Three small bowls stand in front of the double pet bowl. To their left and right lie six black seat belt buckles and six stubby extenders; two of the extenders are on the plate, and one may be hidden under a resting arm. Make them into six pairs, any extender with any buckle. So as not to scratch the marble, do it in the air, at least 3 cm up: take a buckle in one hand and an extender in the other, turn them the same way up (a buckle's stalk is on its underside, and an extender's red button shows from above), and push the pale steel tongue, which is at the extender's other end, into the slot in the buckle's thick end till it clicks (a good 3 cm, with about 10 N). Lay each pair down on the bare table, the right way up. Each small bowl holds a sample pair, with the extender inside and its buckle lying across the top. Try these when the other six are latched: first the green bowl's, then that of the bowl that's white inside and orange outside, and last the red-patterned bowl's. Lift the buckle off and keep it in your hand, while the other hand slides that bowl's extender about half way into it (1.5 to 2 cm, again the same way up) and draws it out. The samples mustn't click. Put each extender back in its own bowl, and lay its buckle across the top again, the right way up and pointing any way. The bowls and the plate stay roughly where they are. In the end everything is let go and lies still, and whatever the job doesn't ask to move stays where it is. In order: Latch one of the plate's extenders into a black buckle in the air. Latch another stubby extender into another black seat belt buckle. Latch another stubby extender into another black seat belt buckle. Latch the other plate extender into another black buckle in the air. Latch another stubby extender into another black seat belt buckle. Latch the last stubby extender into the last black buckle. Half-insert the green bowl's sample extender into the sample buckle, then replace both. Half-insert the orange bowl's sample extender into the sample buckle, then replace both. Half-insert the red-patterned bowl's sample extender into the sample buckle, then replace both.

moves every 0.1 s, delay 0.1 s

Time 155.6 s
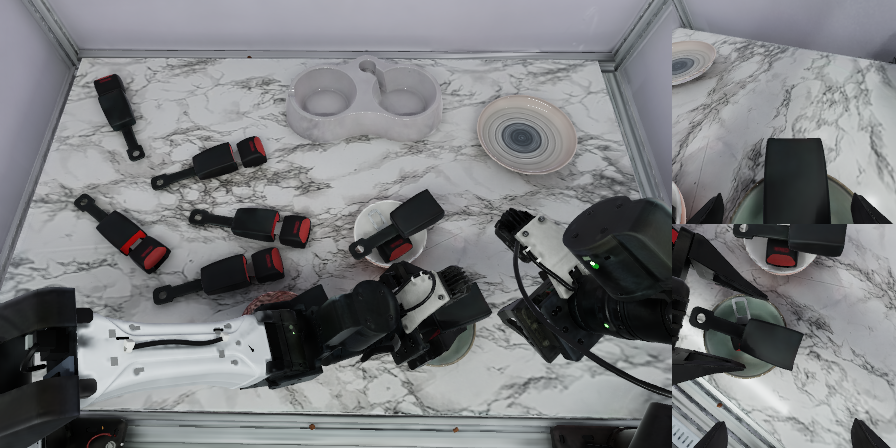C564 R552628291471590533577501563071 L535649299584542535538501408077

R458518516498507501500 L459495555499495504500
R446522514498507502500 L457494560500494501500
R442525509498507502500 L464500557501495499500
R441522506500506503500 L473503553503496497500
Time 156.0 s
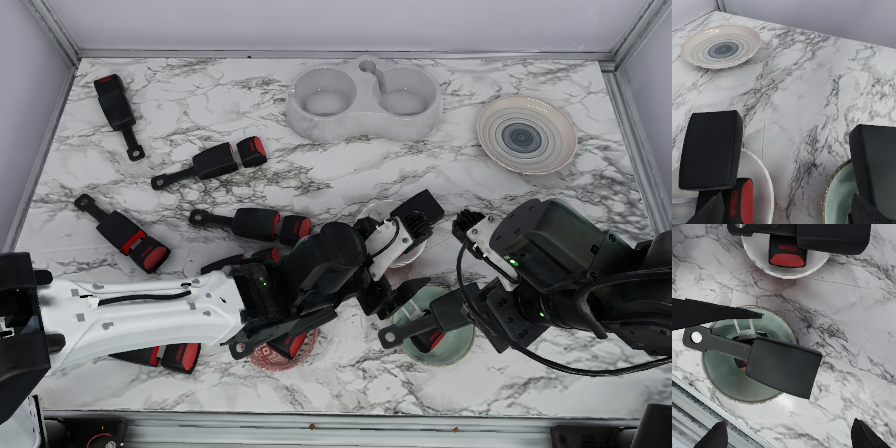C564 R541639294479594528580500560071 L522650318578547542547500412077

R457518502499503501500 L489496539504497495500
R471515498498500499500 L503491529505497493500
R485504499 L509494516504499495500
R490495500 L510494510503500496500
